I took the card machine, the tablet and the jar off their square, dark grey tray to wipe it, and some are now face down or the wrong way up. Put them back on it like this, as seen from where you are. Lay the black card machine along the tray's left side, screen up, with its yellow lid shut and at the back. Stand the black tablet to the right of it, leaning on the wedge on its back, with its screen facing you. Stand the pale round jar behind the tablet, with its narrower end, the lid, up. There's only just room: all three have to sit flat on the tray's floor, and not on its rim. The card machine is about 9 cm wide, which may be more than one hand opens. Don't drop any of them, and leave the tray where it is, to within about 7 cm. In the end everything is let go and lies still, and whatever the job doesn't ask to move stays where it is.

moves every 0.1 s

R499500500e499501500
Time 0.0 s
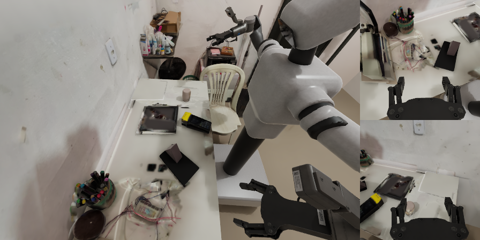C549 R547592487408527471471502596072e654624468 L535594269426560532542503591073e650596263

R497501500499499501500e498502500
R494503499497498501500e495504501
R491505498496498502500e492507501
R488506497495497503500e489509501
R484507497494496504500e486510502
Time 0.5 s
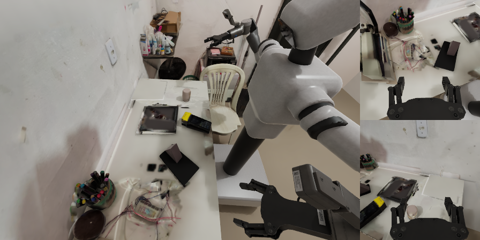C549 R543594486409522466467506594072e650627468 L535594269426560532542503591073e650596263

R481509495493495504500e483511503
R477510492493493504500e480512503
R473510489492492504500e477513504
R470511486492492504500e474513504
R467511482492491504500e473513503
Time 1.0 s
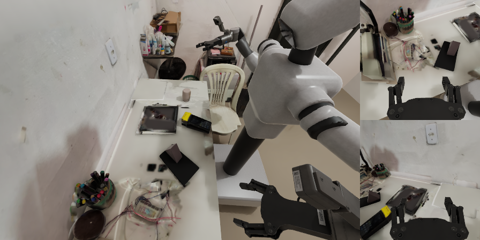C549 R530599481413511453455515588072e640633469 L535594269426560532542503591073e650596263

R465511477492490504500e470512504
R462511473492489503500e468511504
R460511468493488503500e465509504
R459510463494487503500e463508504
R459509458495487503500e462506504
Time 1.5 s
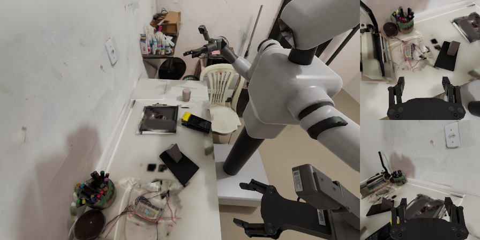C549 R511604465424499435437522574072e623638471 L535594269426560532542503591073e650596263

R460509453497486502500e462503504
R462509449498486501500e460501504
R463509446500485501500e460498504
R466510443502485501500e459495504
R469510442503486500500e460492504
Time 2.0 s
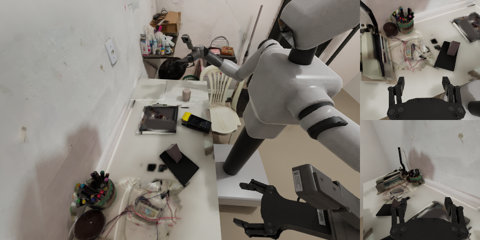C549 R493609439442498419420521557072e604637473 L535594269426560532542503591073e650596263

R473512442505486500500e461490504
R477514443507486500500e462487504
R480517446508487500500e463485504
R483519450510488500500e465483503
R485522456512489500500e467481503
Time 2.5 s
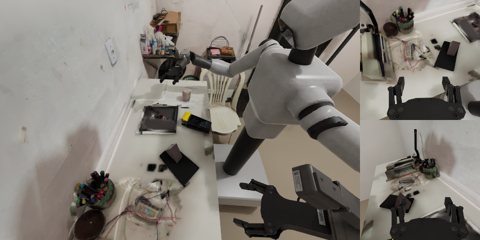C549 R483617412461509408409514540072e586630475 L535594269426560532542503591073e650596263

R487524462513490500500e469479503
R489526468513491500500e472478504
R490527475514492500500e474477503
R491528483515494501500e477477503
R491528490515495501500e480477503
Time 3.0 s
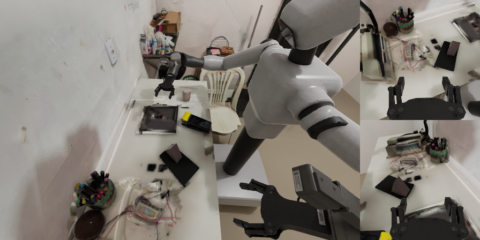C549 R478630399474531409404505529072e572619476 L535594269426560532542503591073e650596263

R492528496515495501500e481476503
R491526502514496501500e483477502
R490524507514497501500e485478502
R490522511513498501500e488479502
R491519514512499501500e490480502
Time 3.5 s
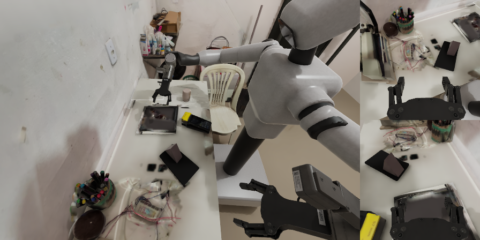C549 R474642401478551417403497524072e565609477 L535594269426560532542503591073e650596263

R492517516511499501500e492483502
R493513515510499501500e493485502
R493511514509500501500e495487501
R494508512507500501500e496490502
R496506510505500501500e498492501
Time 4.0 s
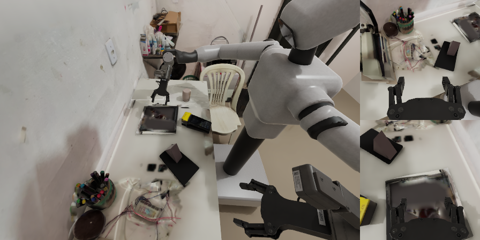C549 R471647407478562425403492522072e562602478 L535594269426560532542503591073e650596263

R498503507e499495501
R499501503e500498501
hold
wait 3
R501500497501498501500e499498499
R504498487503493503500e495494497
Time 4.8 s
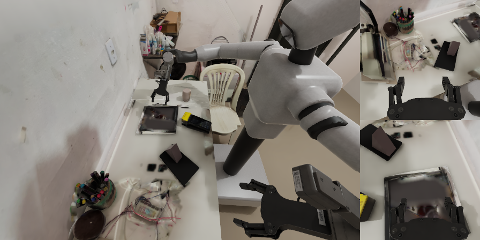C549 R471648407479564426402490520072e561600477 L535594269426560532542503591073e650596263

R510496473507486507500e489488494
R517496462510480510500e485482491
R525497456513474511500e483476488
R531501458516470512500e481470485
R536505464518467513500e481464484
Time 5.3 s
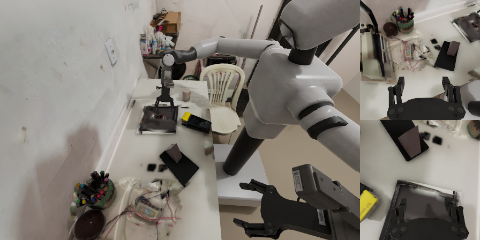C549 R482647389495576435407473475072e553589472 L535594269426560532542503591073e650596263

R539511477521466512500e484460483
R539515492523466511500e486458482
R537516507523467509500e490456482
R532516521524470507500e494457482
R526515532524473506500e497459483
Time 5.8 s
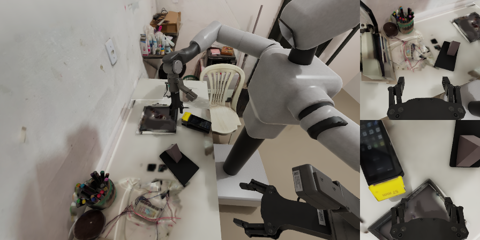C549 R499654390508595471443480421072e548569463 L535594269426560532542503591073e650596263

R521511537521477504500e500463485
R515507538518483502500e502469488
R510503532514488501500e503477490
R506501520509493501500e502486494
R503501509504497501500e501494498
